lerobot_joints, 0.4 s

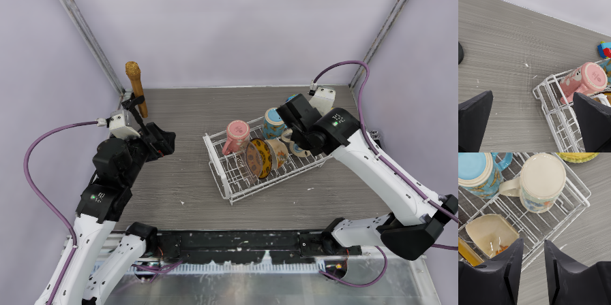R joints 39 78 87 -71 43 49, 277 -203 274, 70 -31 -64, -37 -93 5, 24. L joints -15 38 47 -23 -7 -26, 265 237 288, 96 -14 -25, -3 -92 39, 89. Camera -113 16 856, 49 2 -87, -1 -100 -2
{"right_j1.pos": 39.0, "right_j2.pos": 78.0, "right_j3.pos": 86.8, "right_j4.pos": -71.1, "right_j5.pos": 43.4, "right_j6.pos": 48.8, "right_grip.pos": 27, "left_j1.pos": -15.4, "left_j2.pos": 37.7, "left_j3.pos": 46.7, "left_j4.pos": -23.3, "left_j5.pos": -7.0, "left_j6.pos": -25.6, "left_grip.pos": 100}

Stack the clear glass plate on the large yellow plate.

{"right_j1.pos": 49.0, "right_j2.pos": 86.1, "right_j3.pos": 96.2, "right_j4.pos": -83.8, "right_j5.pos": 46.0, "right_j6.pos": 56.2, "right_grip.pos": 29, "left_j1.pos": -15.4, "left_j2.pos": 37.7, "left_j3.pos": 46.7, "left_j4.pos": -23.3, "left_j5.pos": -7.0, "left_j6.pos": -25.6, "left_grip.pos": 100}
